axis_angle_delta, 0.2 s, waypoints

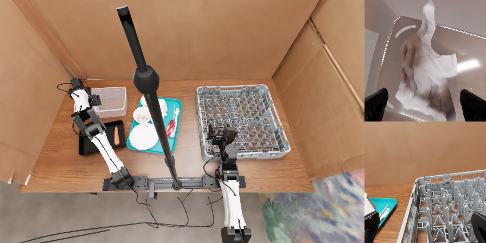R 248 -241 208, 100 7 -3, 7 -99 -15, 92. L 499 541 64, 30 18 -94, 34 -94 -7, 77. Camera -158 -20 1018, 48 -3 -88, -3 -100 1

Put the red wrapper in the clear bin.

right position: 0.0 0.0 0.0
left position: 0.0 -0.1 1.4; rotation: -0.50 0.00 -0.87 0.3; gripper: 7.7
